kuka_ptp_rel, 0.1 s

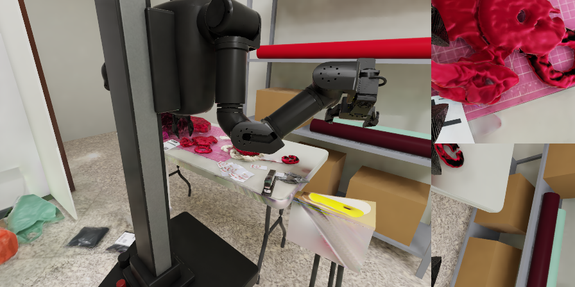R joints 3 -7 -48 -129 32 47 93, 374 -456 247, 76 28 -59, 35 -94 0, 92. L joints 33 46 10 -118 -33 2 -79, 225 331 36, -5 -26 -97, -98 19 0, 68. Camera -487 -668 468, 65 67 -36, 72 -70 0

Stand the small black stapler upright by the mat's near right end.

L: PTP_REL {A1 0.89, A2 0.14, A3 1.71, A4 -1.68, A5 0.74, A6 0.40, A7 -1.23}
L: GRIP(92.4)
